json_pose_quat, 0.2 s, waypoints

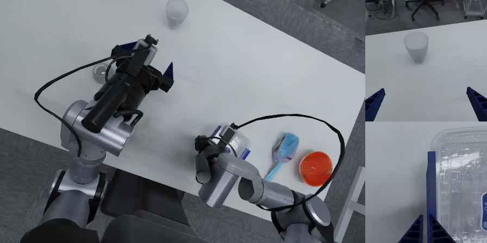R 275 -70 94, 31 -7 -95, -24 -97 0, 10. L 445 221 257, 83 -11 -55, -14 -99 0, 103. Camera 278 172 852, 4 -16 -99, 39 -91 16
{"right": {"position": [0.275, -0.070, 0.094], "rotation": [0.019, 0.980, -0.118, 0.160], "gripper": 0.010}, "left": {"position": [0.445, 0.221, 0.257], "rotation": [0.031, 0.877, -0.063, 0.475], "gripper": 0.103}}

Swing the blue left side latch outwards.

{"right": {"position": [0.275, -0.061, 0.090], "rotation": [0.018, 0.980, -0.119, 0.156]}}
